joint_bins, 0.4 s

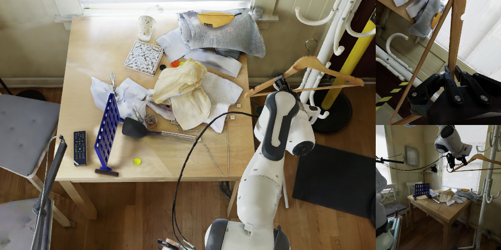R joints -7 -12 14 -123 98 163 -45, 663 82 511, 86 39 -33, 3 62 78, 19. Camera -254 72 1835, 42 17 -89, 38 -93 0

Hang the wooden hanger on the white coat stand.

121 146 125 153 226 124 36 0
